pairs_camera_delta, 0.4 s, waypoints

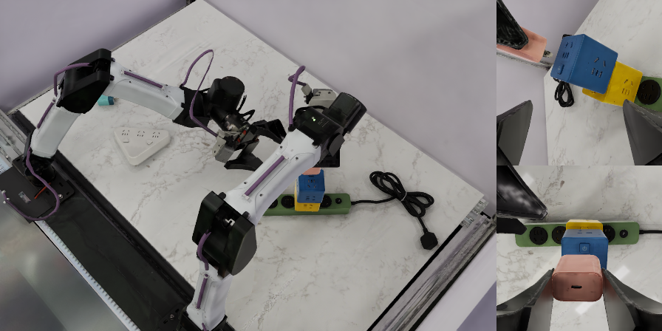R 138 -13 1156, -2 -2 100, 100 1 2, 44. L 69 -15 1231, 66 70 -26, -52 68 52, 85. Camera 1175, 0 -56 -83

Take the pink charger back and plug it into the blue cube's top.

R: position x=+6 y=+10 z=+5 rotation rx=-0.6 ry=-0.3 rz=+1.5 grip=-44 | L: position x=-1 y=+0 z=+0 rotation rx=+0.0 ry=-0.2 rz=-0.1 grip=+1
